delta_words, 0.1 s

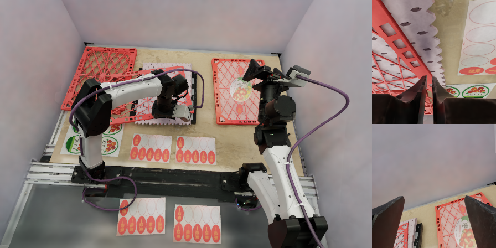R 273 501 475, 16 -27 95, 94 34 -6, 89. L -107 786 444, -4 100 1, -17 0 -99, 8. Camera 867, 2 89 46, 100 -2 0

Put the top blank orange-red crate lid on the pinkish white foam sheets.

L left 4 down 4 near 1 tipnear 1 ccw 2 open 40
